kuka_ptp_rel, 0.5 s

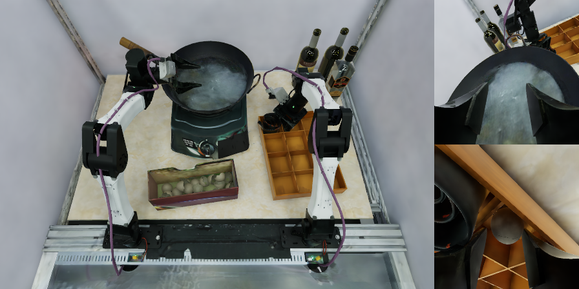R joints 1 132 112 -67 -13 -46, 437 -287 30, 4 24 -97, 73 -67 -14, 50. L joints -8 117 93 29 78 23, 484 70 285, 6 -100 2, -88 -6 -46, 58. Camera -154 -25 959, 48 3 -88, 0 -100 -4

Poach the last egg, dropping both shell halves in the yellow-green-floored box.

R: PTP_REL {A1 -0.04, A2 0.13, A3 0.26, A4 -0.27, A5 -0.18, A6 -0.26}
R: GRIP(28.6)
L: GRIP(57.9)
